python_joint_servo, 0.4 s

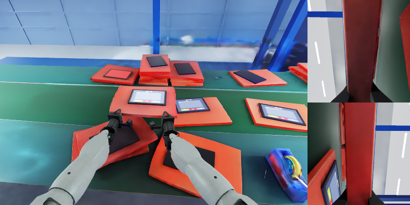R joints -32 -5 39 55 63 -22 -12, 836 -9 130, 99 10 2, -2 1 100, 15. L joints 33 26 -36 -54 -50 1 -16, 859 273 130, 99 -16 1, 1 0 -100, 15. Torso joints -240. Base. Camera 154 57 750, 79 1 -62, 0 -100 -1
right.servo_j([-0.558, -0.094, 0.675, 0.961, 1.099, -0.382, -0.218])
right.gripper.move(0.015)
left.servo_j([0.575, 0.459, -0.626, -0.949, -0.875, 0.021, -0.278])
left.gripper.move(0.015)
torso.move(-0.240)
base.move(0.000, 0.000, 0.000)

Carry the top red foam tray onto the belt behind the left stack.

right.gripper.move(0.000)
left.gripper.move(0.000)
base.move(0.019, 0.005, 0.004)
